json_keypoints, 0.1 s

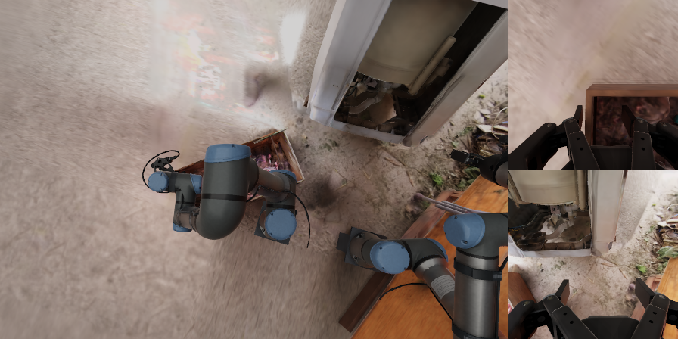R 370 -271 672, 48 -1 -87, 2 -100 2, 87. L 66 731 210, 15 13 -98, 63 -78 -1, 55. Camera 10 325 1456, 16 4 -99, 28 -96 1
{"right": {"points": [311.6, -270.0, 776.9, 368.8, -217.1, 671.1, 370.7, -324.3, 672.8]}, "left": {"points": [48.1, 714.3, 327.1, 89.4, 701.4, 209.1, 42.8, 759.6, 210.0]}}

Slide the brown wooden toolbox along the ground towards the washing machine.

{"right": {"points": [311.6, -270.0, 776.9, 368.9, -217.0, 671.1, 370.7, -324.3, 672.8]}, "left": {"points": [61.2, 717.8, 328.3, 103.9, 703.9, 211.0, 58.4, 762.6, 211.0]}}
